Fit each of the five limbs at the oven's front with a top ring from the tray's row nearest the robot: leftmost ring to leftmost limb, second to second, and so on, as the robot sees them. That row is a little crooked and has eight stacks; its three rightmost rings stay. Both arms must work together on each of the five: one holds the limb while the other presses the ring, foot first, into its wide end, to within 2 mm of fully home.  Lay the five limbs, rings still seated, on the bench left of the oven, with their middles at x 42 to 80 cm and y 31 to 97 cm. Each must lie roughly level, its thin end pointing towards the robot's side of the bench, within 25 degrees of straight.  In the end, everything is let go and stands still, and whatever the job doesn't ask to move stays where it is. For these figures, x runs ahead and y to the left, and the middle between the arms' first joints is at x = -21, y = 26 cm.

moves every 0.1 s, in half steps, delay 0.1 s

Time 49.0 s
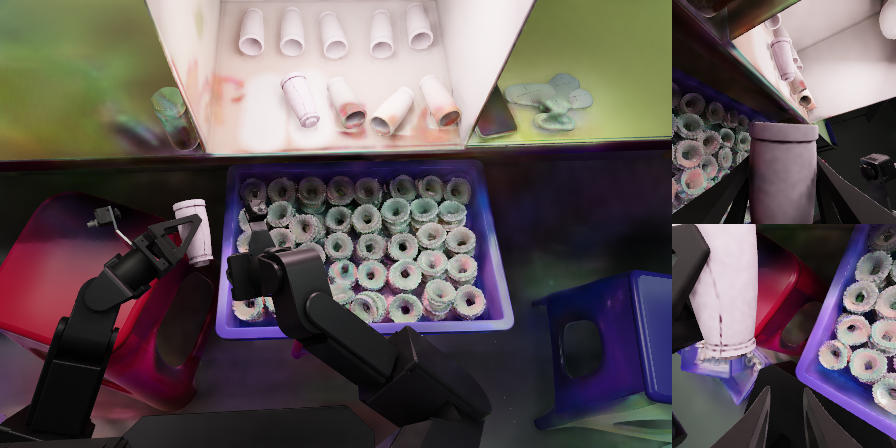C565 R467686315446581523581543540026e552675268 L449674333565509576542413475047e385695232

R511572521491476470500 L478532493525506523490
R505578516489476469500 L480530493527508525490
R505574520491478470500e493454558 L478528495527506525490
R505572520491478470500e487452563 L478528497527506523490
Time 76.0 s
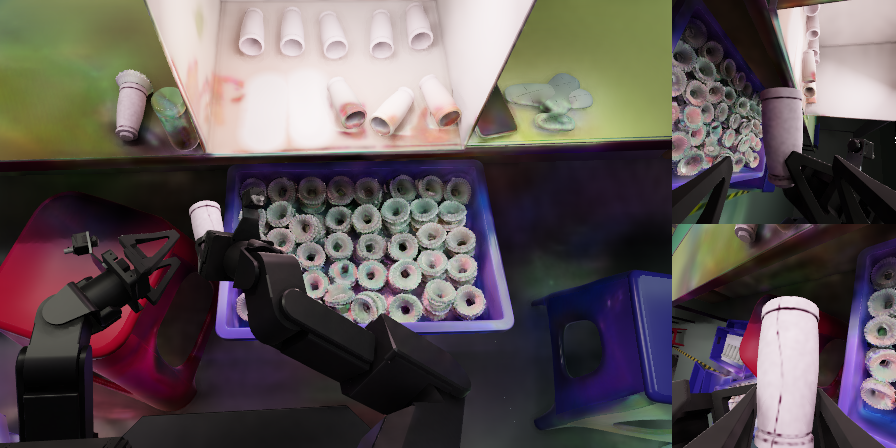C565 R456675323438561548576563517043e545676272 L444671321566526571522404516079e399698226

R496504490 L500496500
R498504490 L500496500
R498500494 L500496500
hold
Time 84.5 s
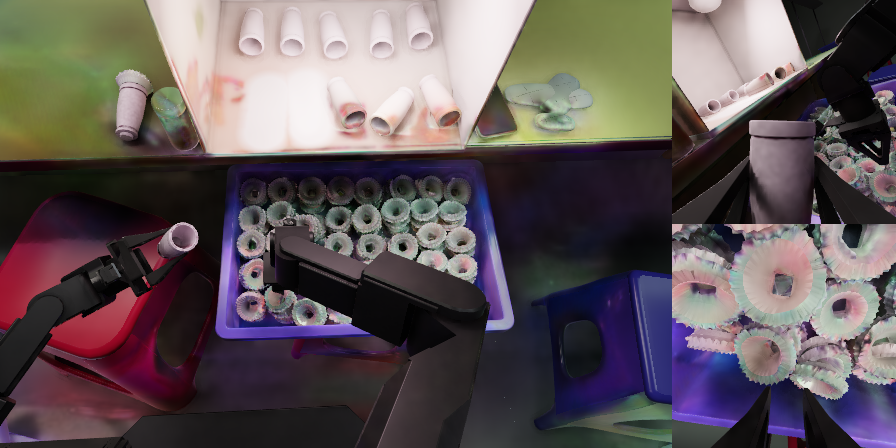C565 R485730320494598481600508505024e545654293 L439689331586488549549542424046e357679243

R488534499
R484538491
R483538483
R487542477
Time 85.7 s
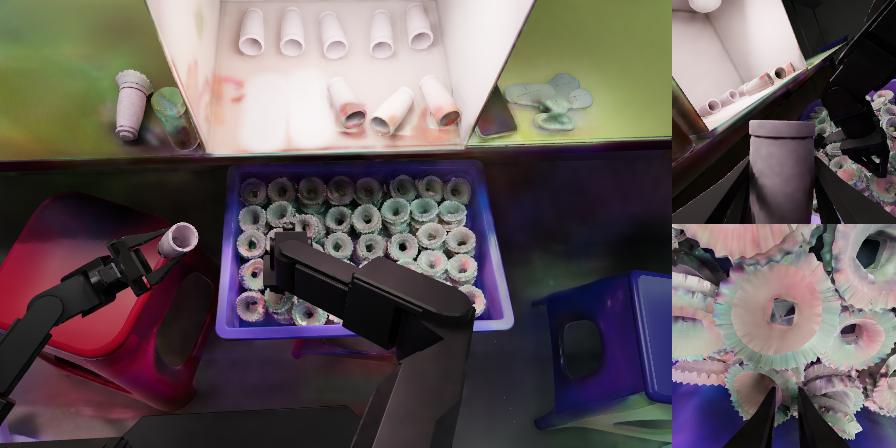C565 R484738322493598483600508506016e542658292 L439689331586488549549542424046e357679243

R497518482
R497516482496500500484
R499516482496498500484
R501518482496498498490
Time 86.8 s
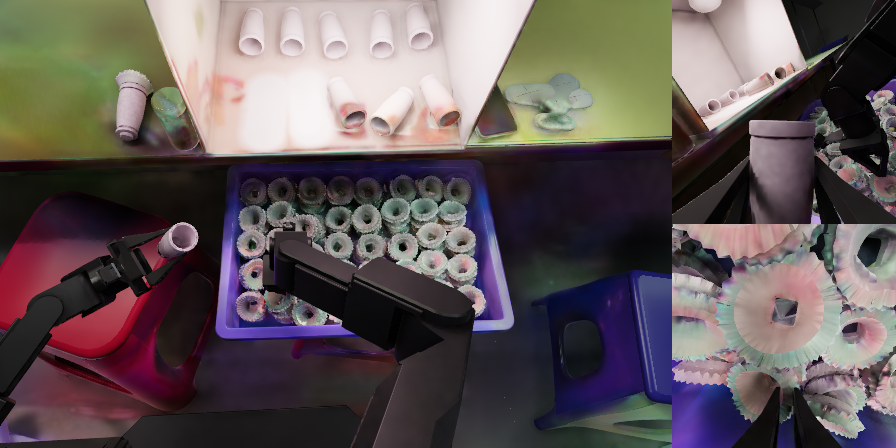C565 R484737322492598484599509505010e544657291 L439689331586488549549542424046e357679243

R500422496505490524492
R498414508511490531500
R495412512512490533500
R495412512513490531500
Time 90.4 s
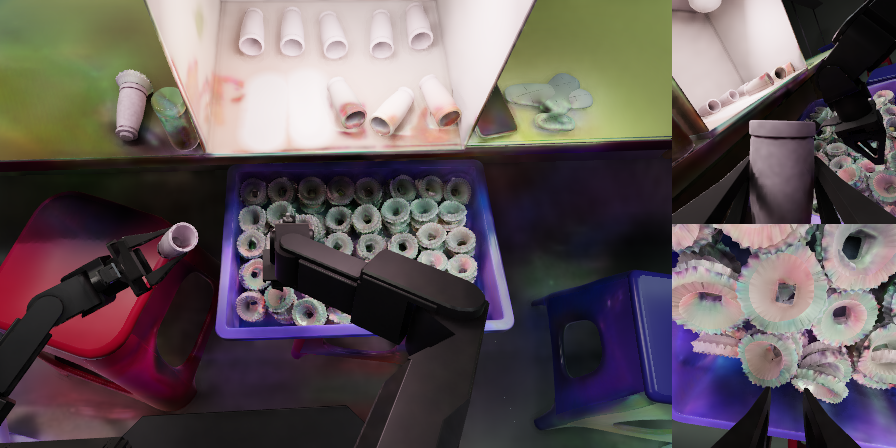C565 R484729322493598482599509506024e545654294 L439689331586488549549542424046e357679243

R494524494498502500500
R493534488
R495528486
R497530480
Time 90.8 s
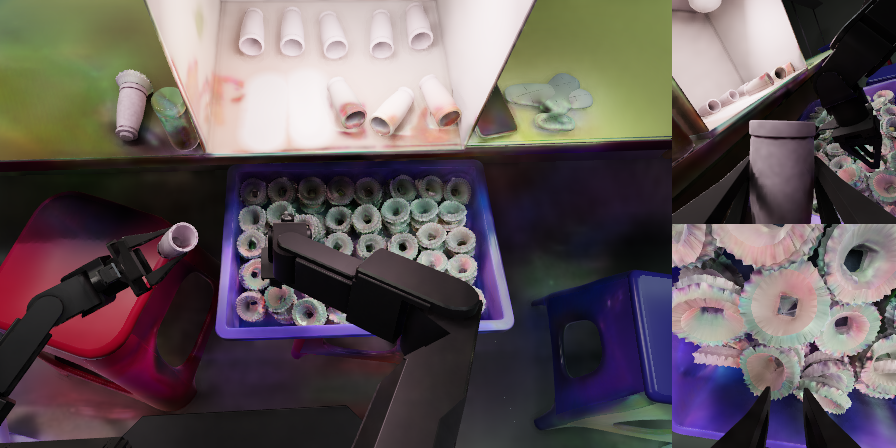C565 R483732323493598483599508506024e543655294 L439689331586488549549542424046e357679243

R499530484
R497528484
R497526482
R499524484
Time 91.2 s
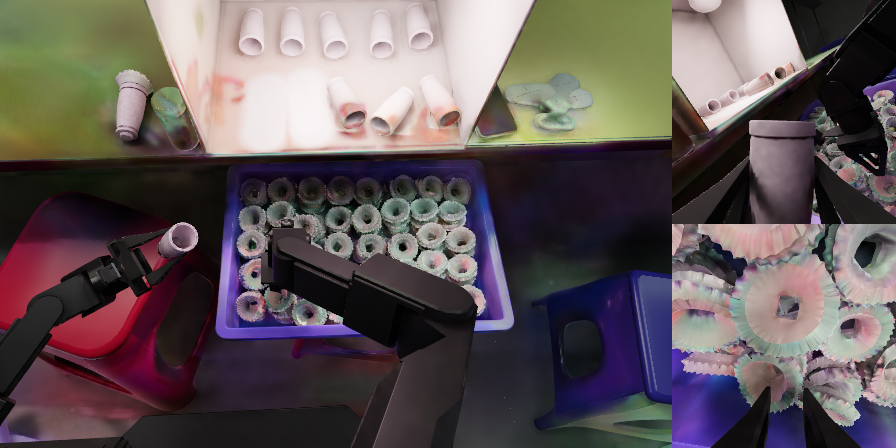C565 R483736322493598483600508506024e542657293 L439689331586488549549542424046e357679243

R499524484
R499522486
R499522486
R499524486
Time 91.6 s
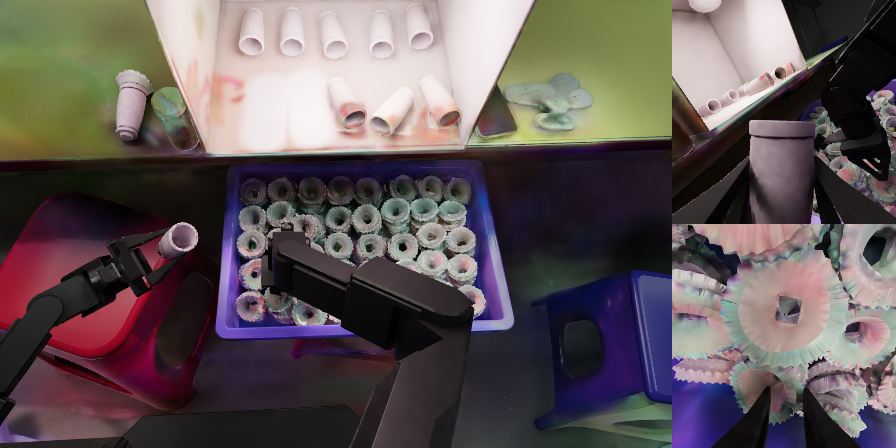C565 R483738322493598483599508506024e541658292 L439689331586488549549542424046e357679243

R499520484
R499514484
R499510486
R499508488
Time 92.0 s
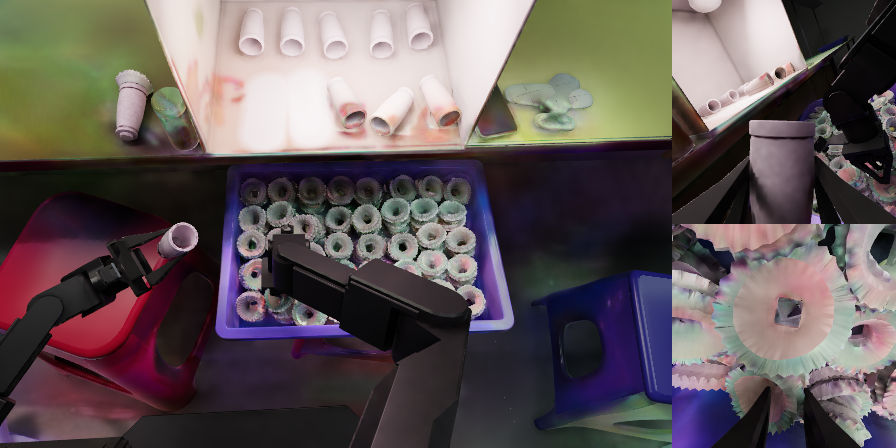C565 R483739321493598483600508506024e541659292 L439689331586488549549542424046e357679243

R499508488
R498508490
R498504494
hold
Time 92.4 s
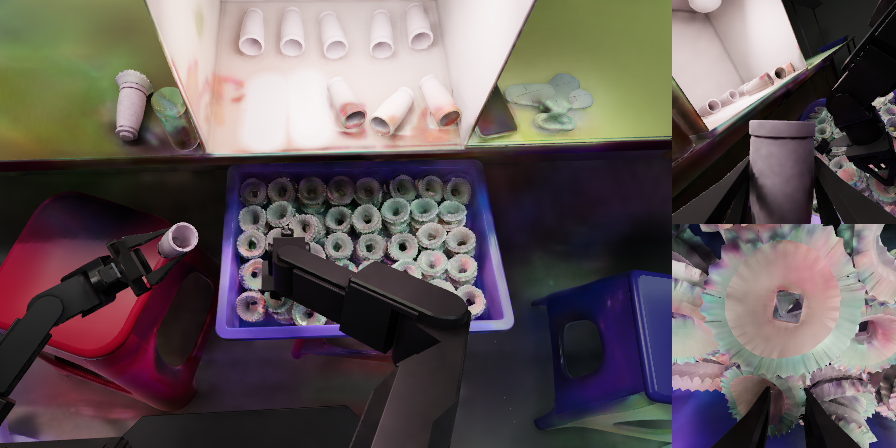C565 R483741320493598482600508505024e541659291 L439689331586488549549542424046e357679243

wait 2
R500500498500500500492
R500500500500500500492
R498500498500500500495
R496500498
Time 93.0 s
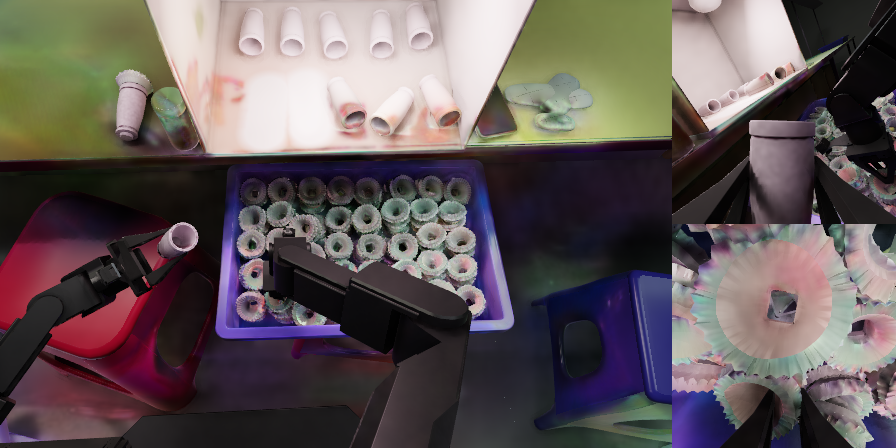C565 R484741320494598482600507505018e541659291 L439689331586488549549542424046e357679243

R494500498
R496500498
R496500498500500500483
R496500498500500500483
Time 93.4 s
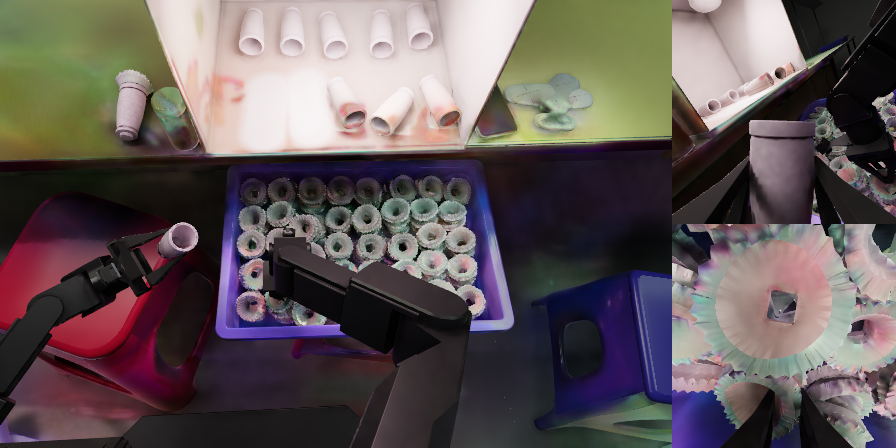C565 R484741320494598482600507504017e541659291 L439689331586488549549542424046e357679243

R496500498500500502484
R494500500500500502485
R496500498500500500485
R496492500
R496482502500498502490
R496454504502496510490
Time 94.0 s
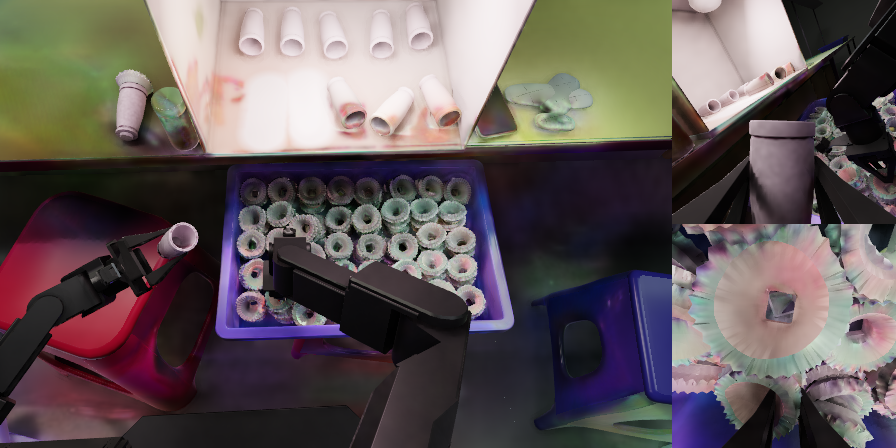C565 R484740320494598482600507504017e542659291 L439689331586488549549542424046e357679243

R498430508505494516490
R506416510507492522490
R521412519511494527490
R525408525513496529490
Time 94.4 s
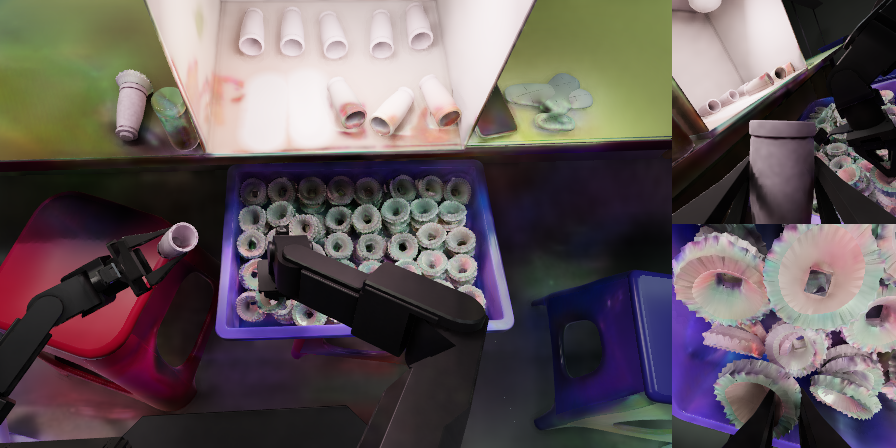C565 R481729318479596483597523511017e549657289 L439689331586488549549542424046e357679243

R519410521511494527490
R509414516511492527490
R505412518511494529490e549486470
R509412518511494529490e546488468
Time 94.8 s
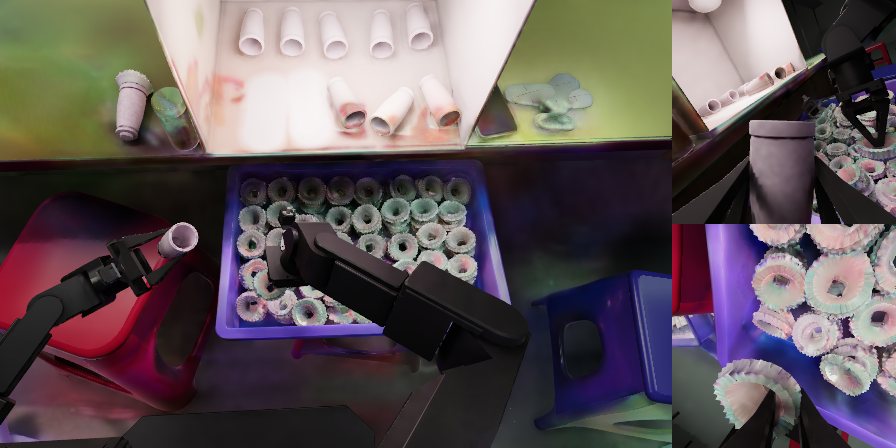C565 R480712322460591488589541520017e559653284 L439689331586488549549542424046e357679243

R507420514509496528490
R506430506507494526490 L502502500
R499428512509494526490 L506506498
R495426516509494526490 L520514497
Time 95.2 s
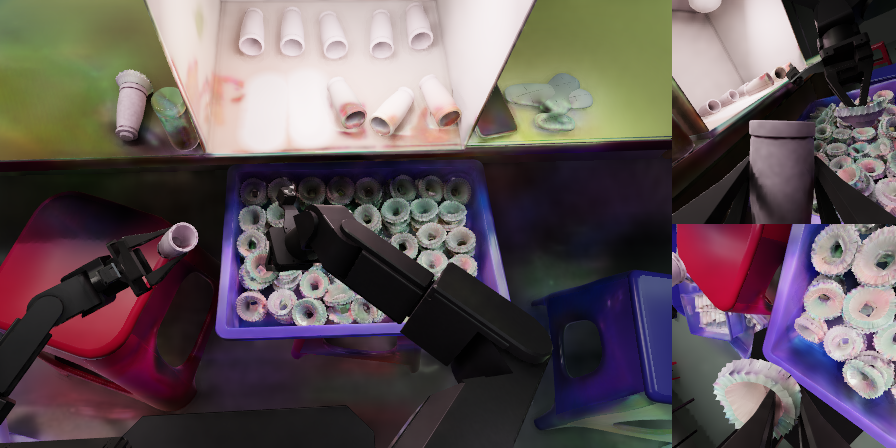C565 R477697323442581490576558528017e565651281 L439689331586487549549542424046e357680244

R491428518509494526490 L532524496
R487440517509496522490 L546534494
R483454517507496520490 L548538492
R487470511503498514490e492512498 L536532494
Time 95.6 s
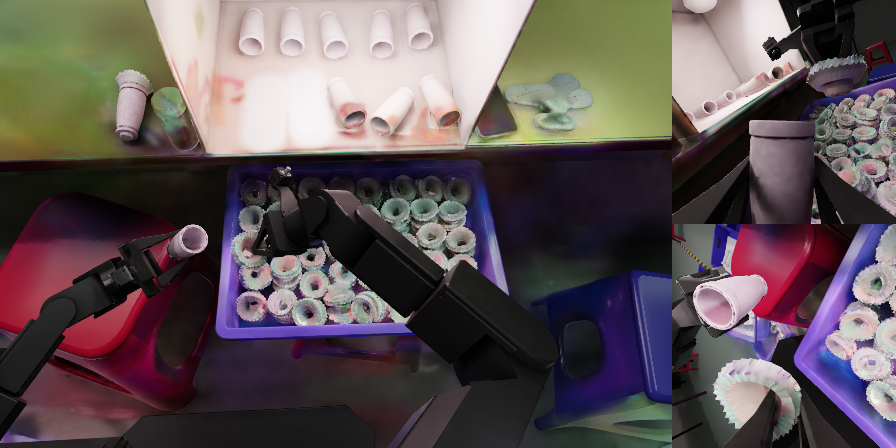C565 R472685326428569491562569537017e565652280 L445692331586487549549543424046e360681245

R487494511502500506490e486516501 L530532493
R488510507500498502490 L528532493
R492514510500498500490 L530530491
R496512510 L529526489
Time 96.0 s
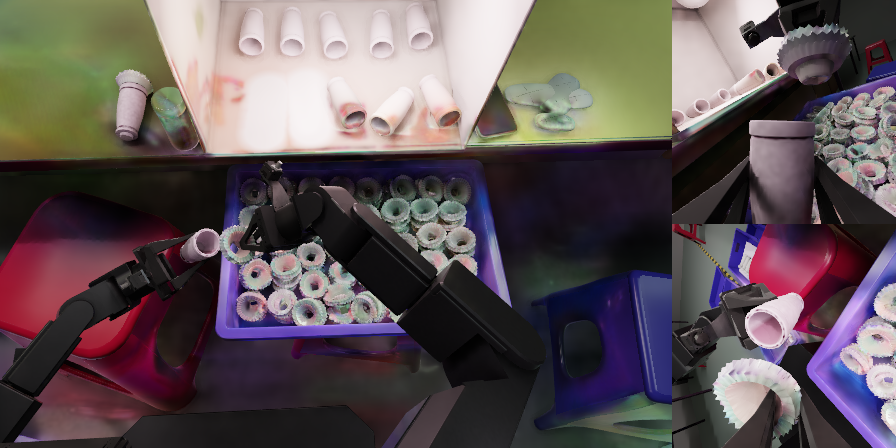C565 R468684327425565491558572539017e563654280 L449696331586487549549543424046e364683245

R502510508 L520522491
R504512504500500498490 L518522491
R504514504 L518522493
R504520504500500498490 L522522491
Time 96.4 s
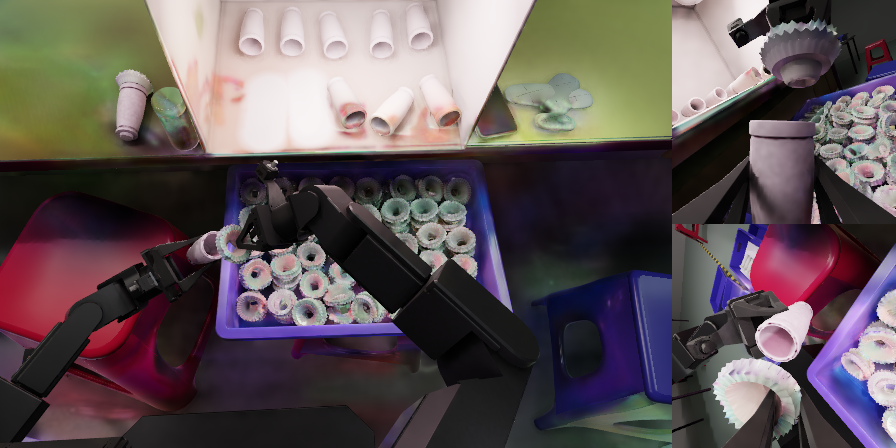C565 R467686328425565491557572540017e561655281 L451698331586487549549543424046e366684246

R502520502502498498490 L524522491
R504518504 L520520491
R506512504 L516516491
R508506504 L510514492
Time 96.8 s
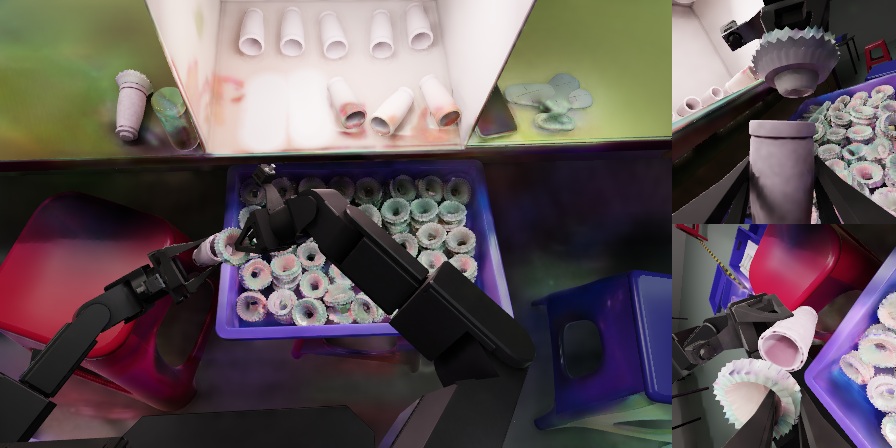C565 R465688327425565490557572541016e561656281 L453699330586487549549543424046e367685246

R508504502 L510512492
R508504502 L510512492
R508504504 L510512492
R508502504 L508510492
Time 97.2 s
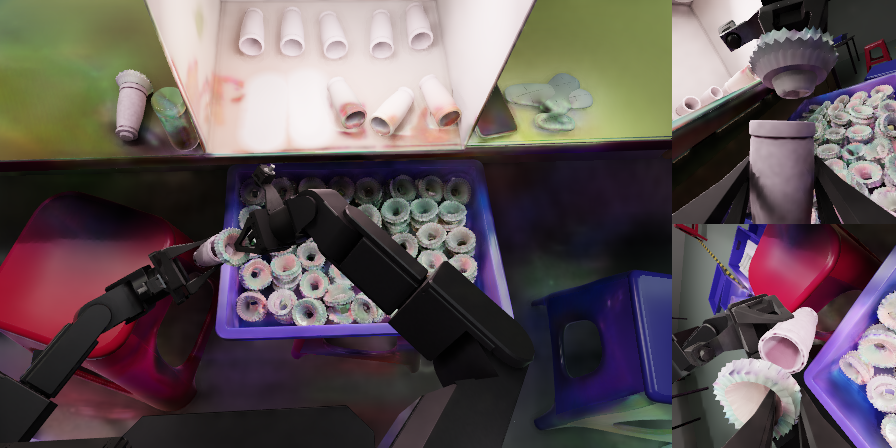C565 R466688327425565490557571541016e561656281 L454700330586487549549542424046e368685246

R506500504 L504506496
hold
hold
hold
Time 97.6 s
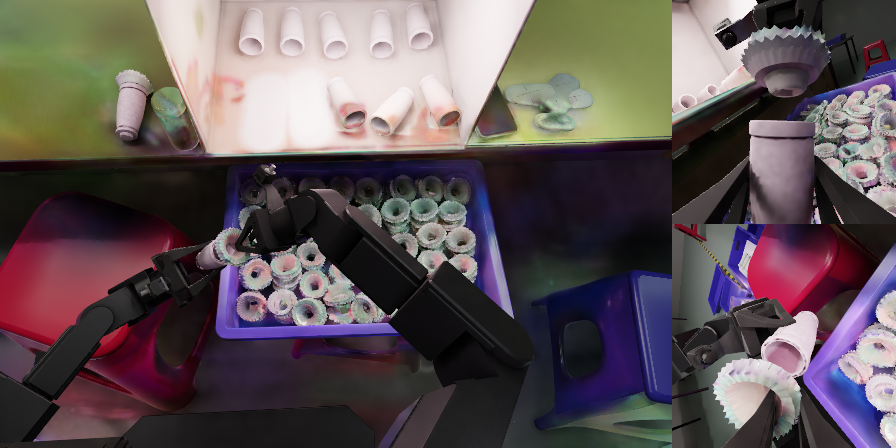C565 R466689328425565491557571541016e561656281 L454701329586487549549542424046e368685246

hold
R502502502
R500504502502500498490
R498508504504502498490
R494510504506502500490
R492510504506500500490
R492512502506500500490
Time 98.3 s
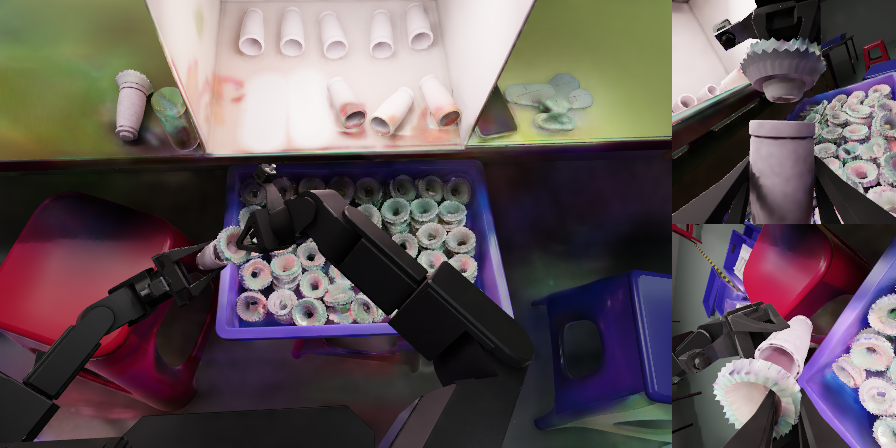C565 R466690329426567494559568543016e561656281 L454701329586487549549542424046e368685246

R494512500
R494508496
R494508494
R492506496
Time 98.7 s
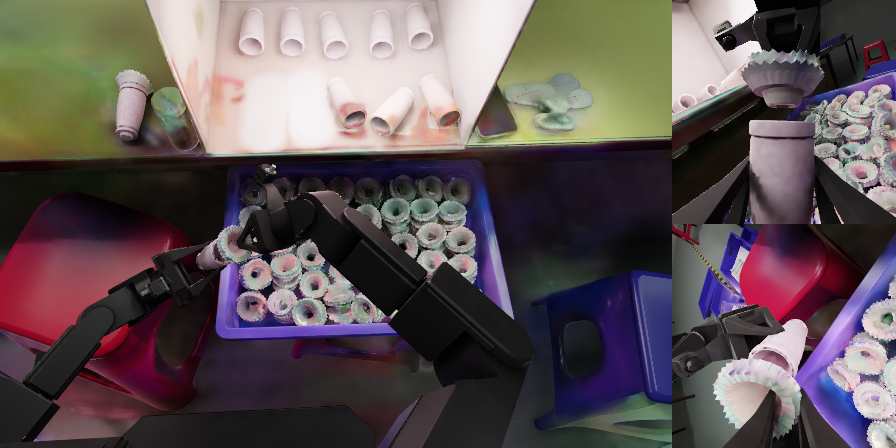C565 R466691330426567496559567544016e560656281 L454701329586487549549542424046e368685246

R492504494
R492504494
R492504494
R492502496
R494500498
hold
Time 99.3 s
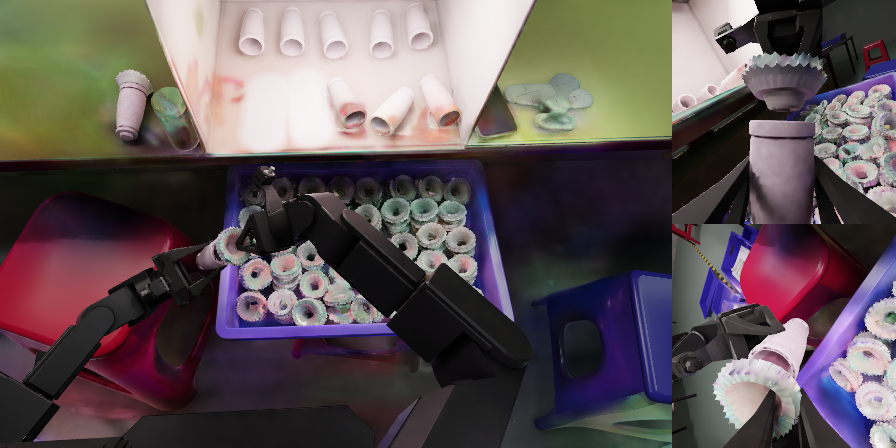C565 R465691329426567496559568544016e560657281 L454701329586487549549542424046e368685246

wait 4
R496502500
R494506500
R490512502
R490516502
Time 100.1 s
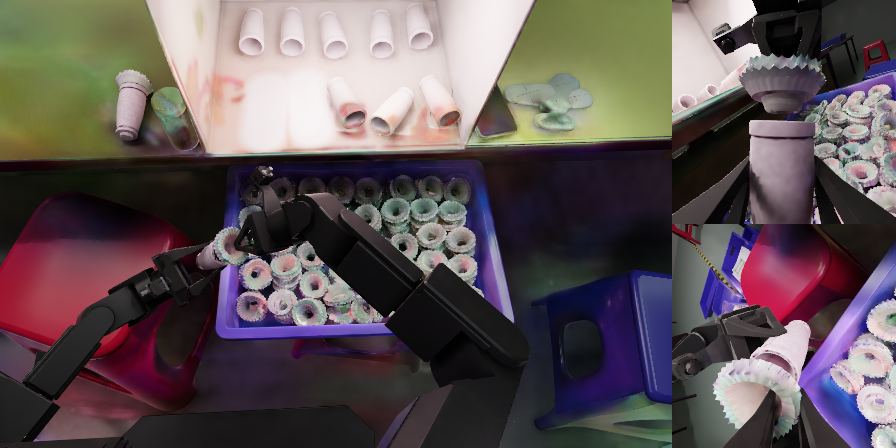C565 R464692330426567496558568545016e559657281 L454701329586487549549542424046e368685246

R492516502
R494516502
R496512504504496498490
R498510504506492496490
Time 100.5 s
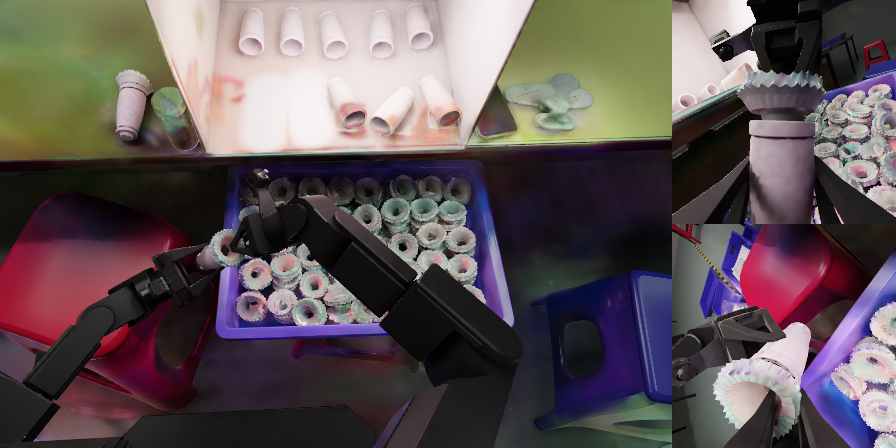C565 R462694330426567496558567547016e557658281 L454701330586488549549542424046e368685246

R498510504502494498490 L502496498
R496508504 L502496500
R496510502492510500490 L502492500
R496510500488520501490 L502492500
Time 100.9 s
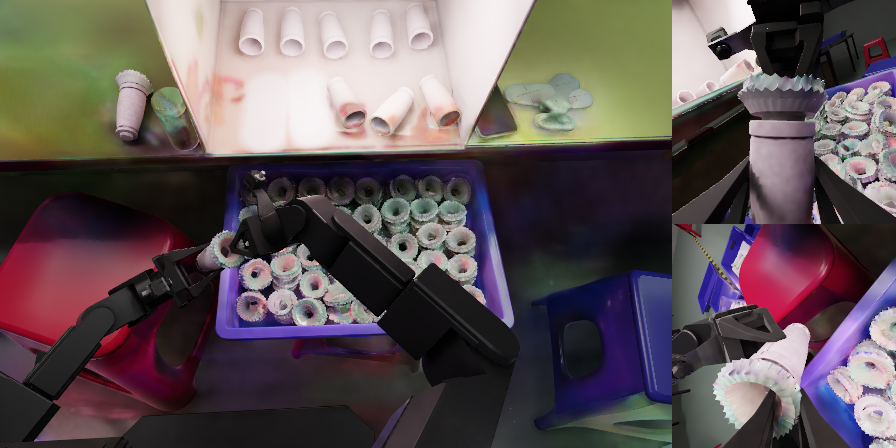C565 R462696330426567495558567546016e557659281 L454703330586489550549541424046e368685246

R498508500494512502490 L502490498
R498510498 L504490498
R500504502502496500490 L502490498
R500502502502492498490 L502492498
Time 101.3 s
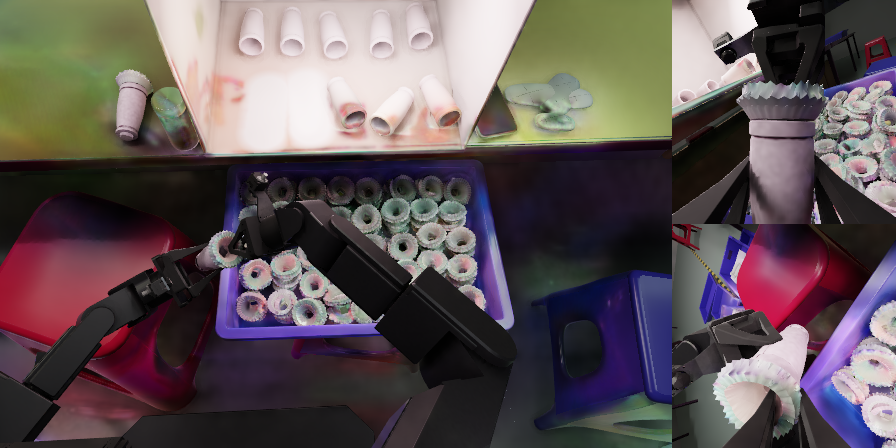C565 R461697330425566497559569543016e556660281 L454702330586489550550542424046e368686246

R504496500 L504492498
R508490500 L502490500
R508488500 L502494500
R508488500 L502494500
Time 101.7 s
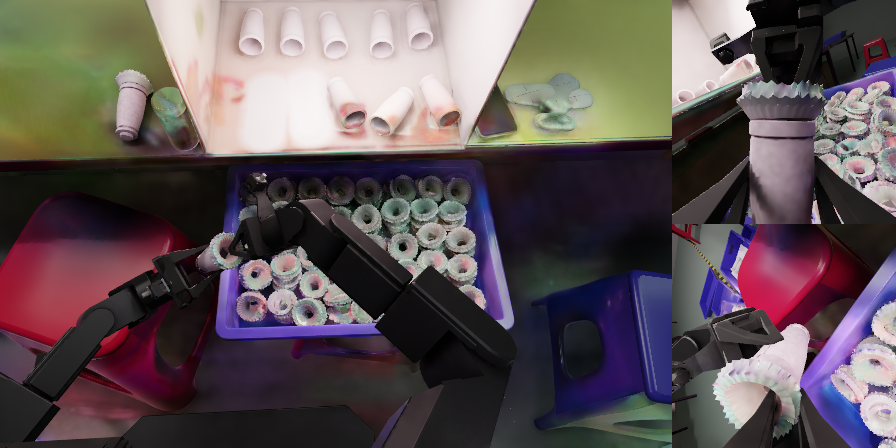C565 R461697329426567495558568544016e556660281 L454702329586488549549541423046e368686245

R506490502
R506494502
R504494502
R506494502
R506494502
R504496502
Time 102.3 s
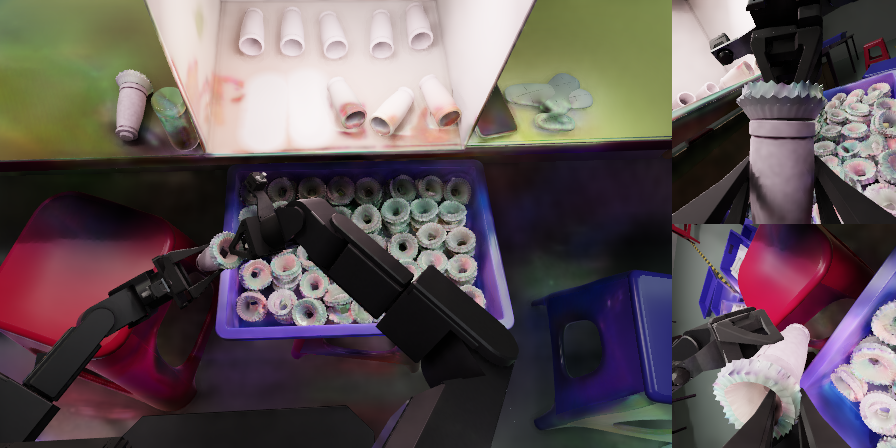C565 R462696329426567495558568545016e557659281 L454701329586488549549542424046e368686245

R504496502 L498504502
R502498502 L498504502
R504498504 L498504502
R502498502 L498504502
L498504502
L498504502
L498504502
L498504502
L498504502
L498504502
R502498502500500500515 L498504502
R502498502500500500515 L498504502
R500498502502500500513 L498504502
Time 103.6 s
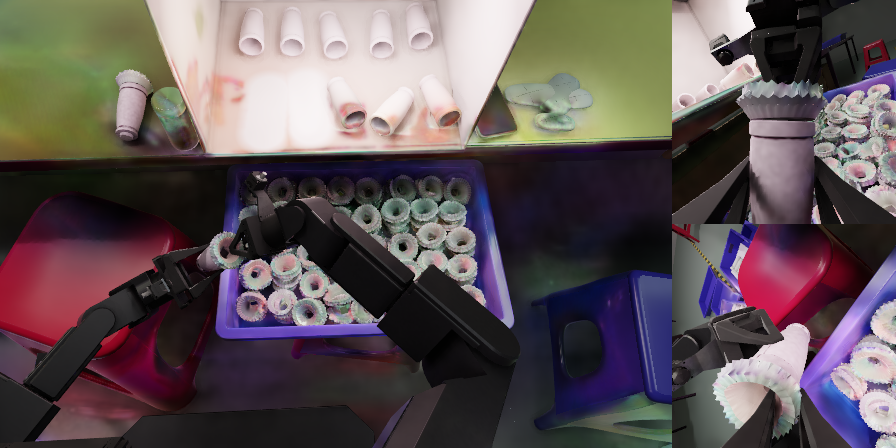C565 R462695329426567495559568545028e557659281 L455701329586487549549542424046e368686245

hold
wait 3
R504496498
R512488499
R532474502502502500500 L496498502500498502490
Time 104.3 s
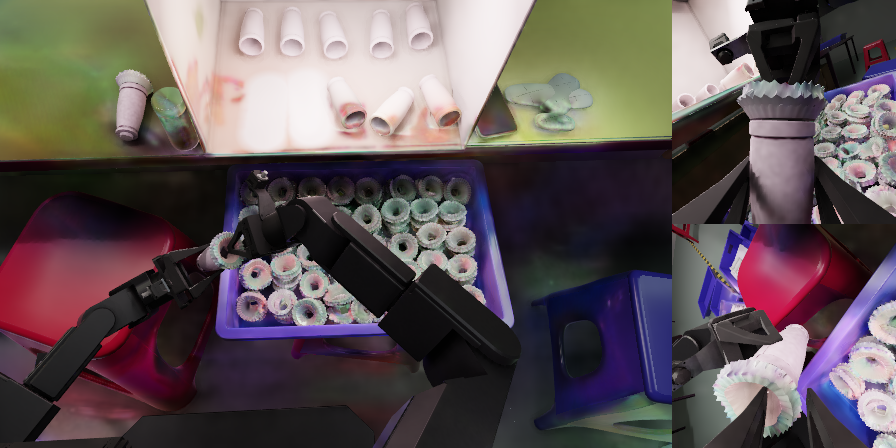C565 R463695329426568495559567545029e559658281 L455701329586487549549542424046e368686245

R548462506506504500500 L494498502
R561460519516508497500 L480484501492492502490
R561466525522512493500 L466474500486486501490
R560468533528514491500 L446450501486482499490
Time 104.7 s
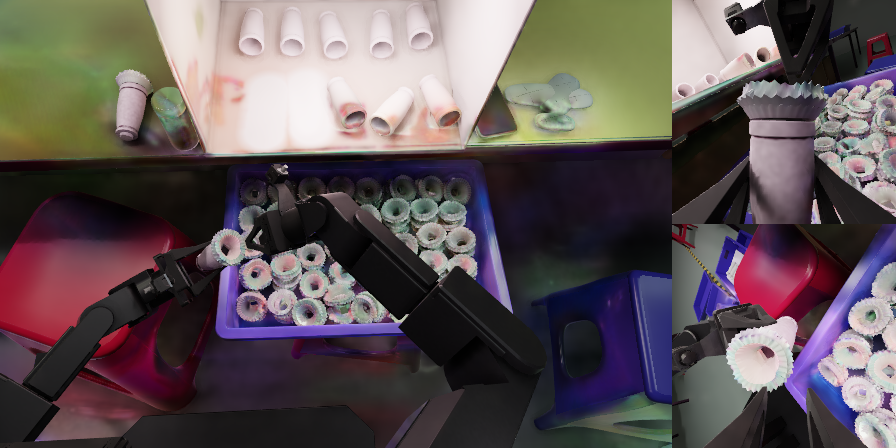C565 R474690332428570505563562546029e566654277 L453699331584492554553538424046e367685244

R558468535528512491500 L436454499480478503490
R556468537528514491500 L436452503480478503490
R556468539528514491500e527488477 L440446507482478501490
R552466541528512491500e523490479 L441446513482478503490
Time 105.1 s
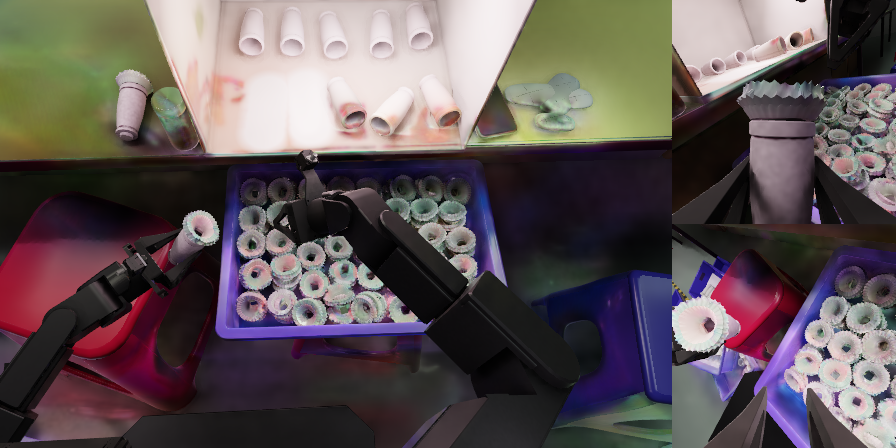C565 R486684341435571527572547551029e572649273 L441692334574505567564525428046e362684238

R552468543528514491500 L441450515482478501490
R552478537526514491500 L441452521482478503490
R552474541526514491500 L443456525480478503490
R552474543527514489500 L442452531482476503490
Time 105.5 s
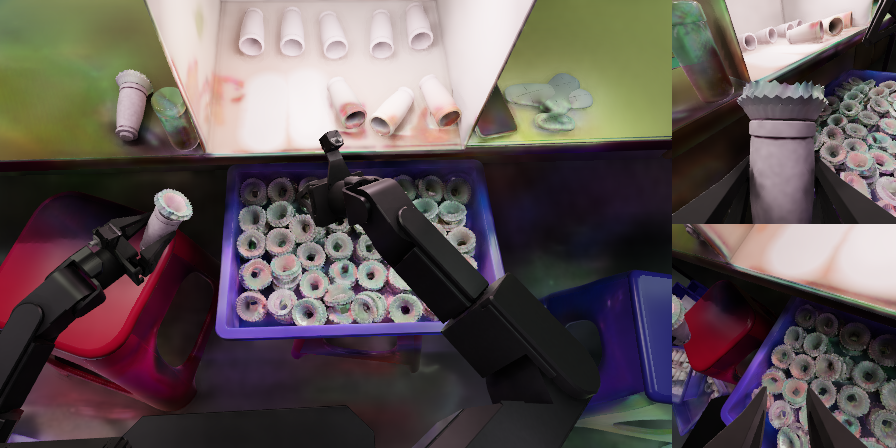C565 R496677350443567547580531551029e576647271 L430687339561522576575513436046e361683238

R548474544526514491500 L444444539484476503490
R550476548526516491500 L448440546486478501490
R552476553526516491500 L450446546486478501490
R549478558524516491500 L454454548484478501490
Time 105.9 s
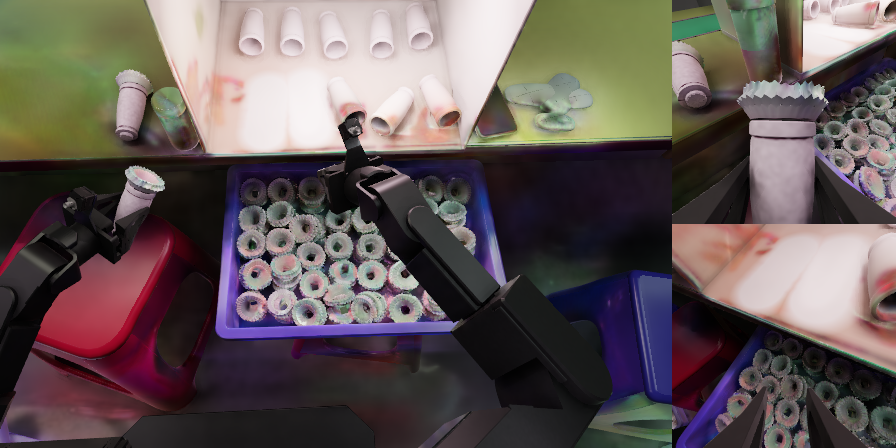C565 R505673359452559565586517548029e578645270 L418680348546537581585507449046e361682243

R551474565527518489500 L460456550482478501490
R539478566524516491500e485512513 L457462554480478501490
R527488565520512493500e477518519 L453468558480478501490
R507500552512508501500 L451480560478476501490
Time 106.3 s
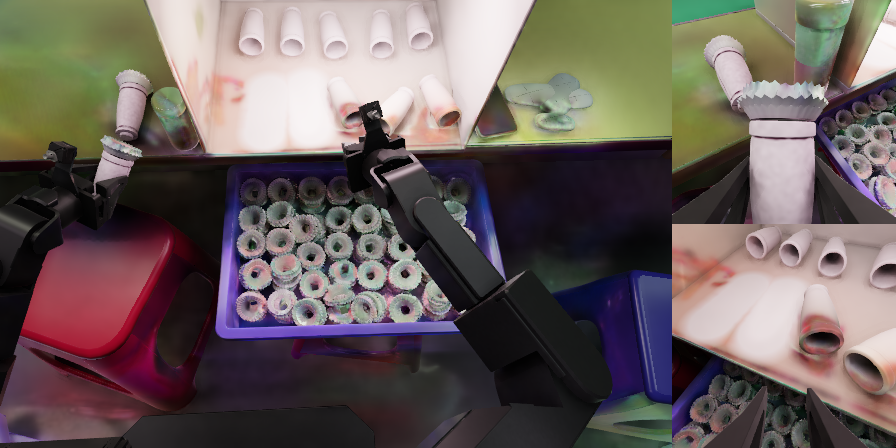C565 R514668372464549580592501540029e577645271 L410673358532551580592503461046e363678255

R500506538504504500500 L455484562478474501490e525480565
R501502522 L459490564478476501490e529476567
R499496514 L459494566478476501490
R494500506 L453502568476474503490
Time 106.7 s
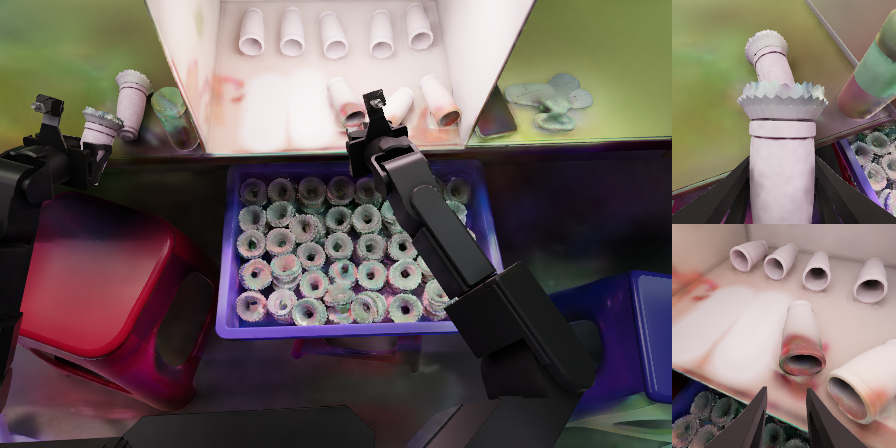C565 R515669376466548581592501538029e574646273 L402670370518564575597499478046e367673268

R492500504 L459508566474474503490
R490498504 L469520567474476503490
R492498504 L479528563474480503490
R494498502 L486528537482488503490
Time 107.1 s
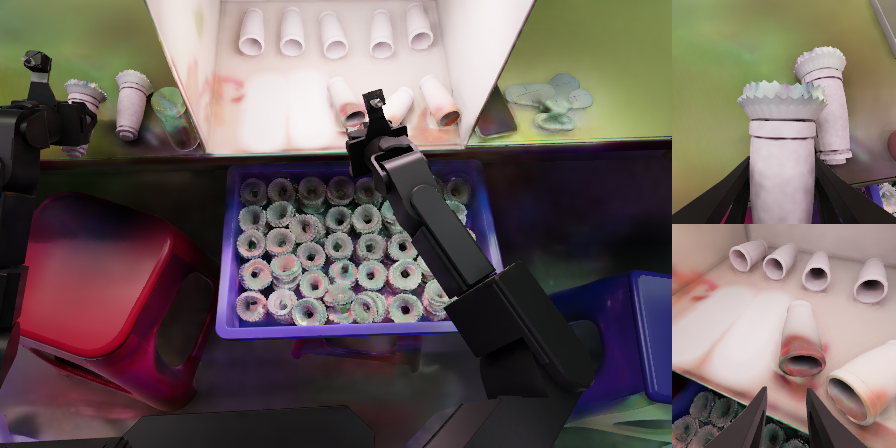C565 R515669377466547581592501538029e574647273 L394671384505575566600498495046e371664280

L487528529488490503490
L485534527488490503490
L492530532488492501490
L495518526490494502490
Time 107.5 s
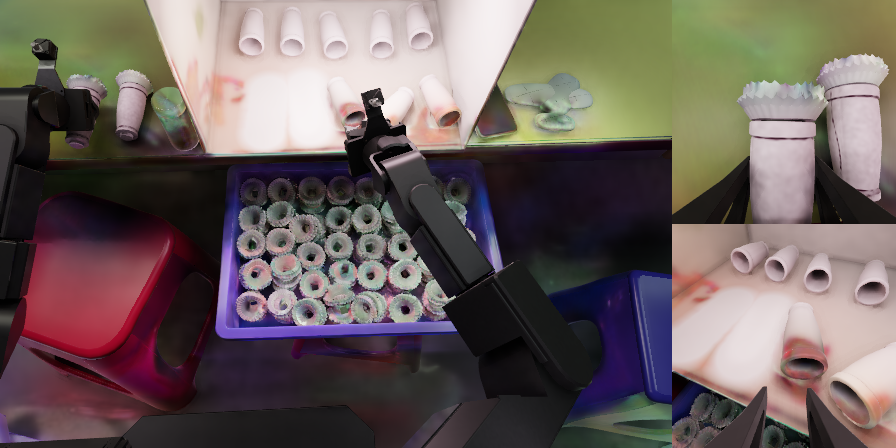C565 R514668377466547581592501538029e574647274 L392675390501580560600498502046e375659287

L493520518492496504490
L493520514496498504490
L497520512
L497516512
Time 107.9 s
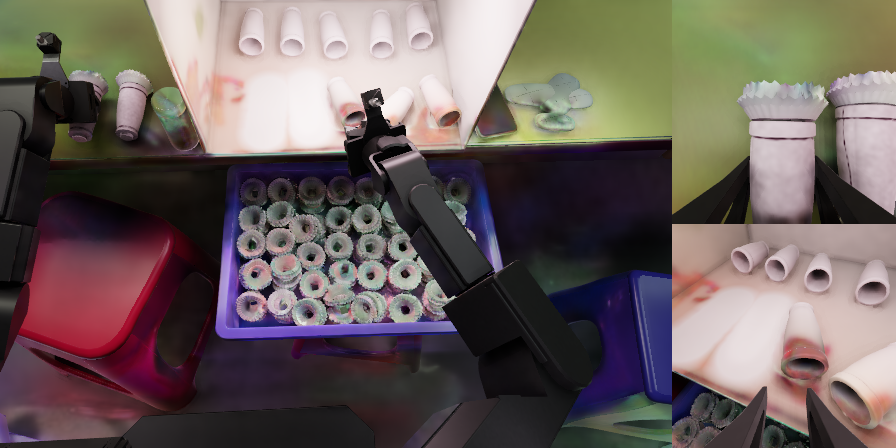C565 R514669377466547581592501539029e574647274 L391678393499582558600499504046e376655290

L499512512
L498512510498498502490
L500512506
L502510504
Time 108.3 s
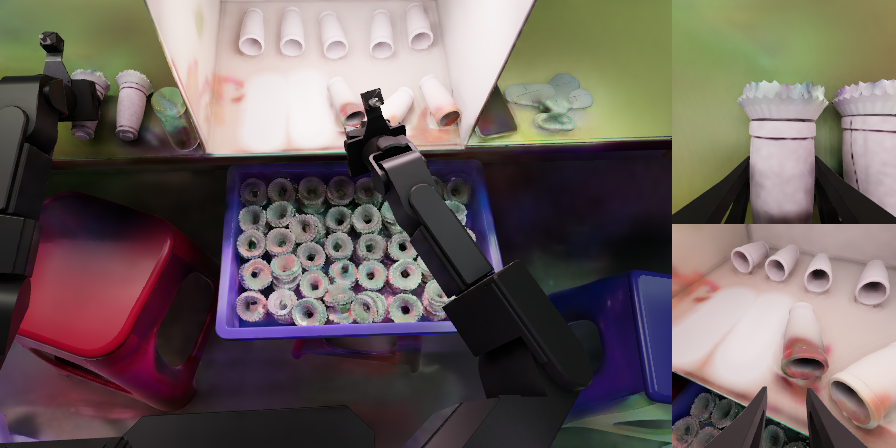C565 R514669377466547581592501539029e574647274 L391679395499582558600499504046e377654291

L500506502
hold
hold
hold
